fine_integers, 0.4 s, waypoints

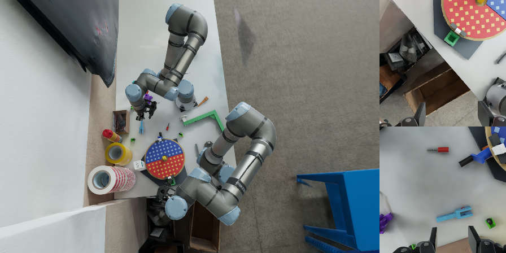R 310 -246 219, 6 3 -100, 61 79 6, 42. L 296 299 391, 0 -1 -100, -87 -50 1, 66. Camera 219 244 1429, -11 -24 -96, -91 42 0
31017,-24580,21888,10012,29278,679,4181,29570,29894,39141,27153,-15668,-1,6627

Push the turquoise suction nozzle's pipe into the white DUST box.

29955,-41395,18667,12702,27025,-501,4238,29581,29899,39124,27151,-15673,1,6634
